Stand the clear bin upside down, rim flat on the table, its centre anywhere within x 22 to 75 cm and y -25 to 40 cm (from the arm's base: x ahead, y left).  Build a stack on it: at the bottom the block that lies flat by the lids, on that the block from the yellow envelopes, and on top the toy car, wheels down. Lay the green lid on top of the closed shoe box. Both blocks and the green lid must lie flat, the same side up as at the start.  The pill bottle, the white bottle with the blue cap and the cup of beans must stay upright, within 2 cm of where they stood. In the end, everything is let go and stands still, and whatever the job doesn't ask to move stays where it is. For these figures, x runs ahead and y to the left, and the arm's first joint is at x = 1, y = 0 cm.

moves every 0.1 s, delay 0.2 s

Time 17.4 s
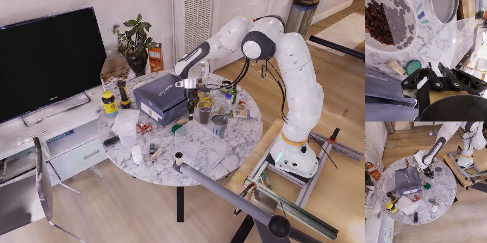C544 R510737497500586449502449414026e577602470

R484504503511527491500
R483504503511527491500
R483505502510526491500
R483505503510526491500
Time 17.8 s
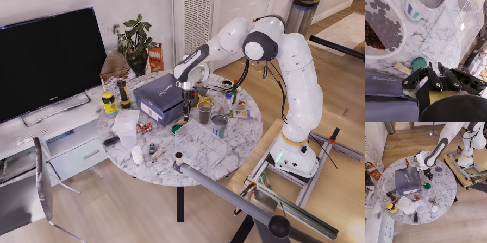C544 R505738498495590457479457412026e577600466

R483506503510527492500
R483507504510527492500
R482509504510527492500
R482510505510526491500
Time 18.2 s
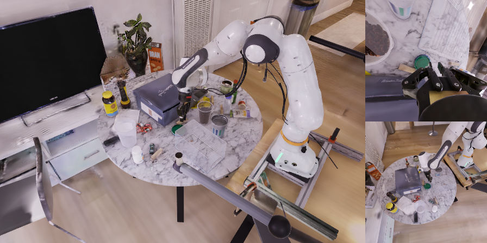C544 R500740498492594468455468417026e575600462

R481513506511526491500
R481516507512526490500
R481519508512525490500
R479521509512525490500
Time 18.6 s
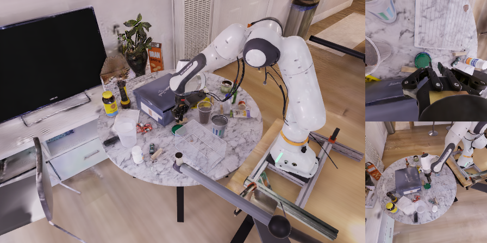C544 R494741497491597480430479432026e572601456

R478524511512524491500
R478525513512522491500
R481522513510518492500
R484521512509513494500
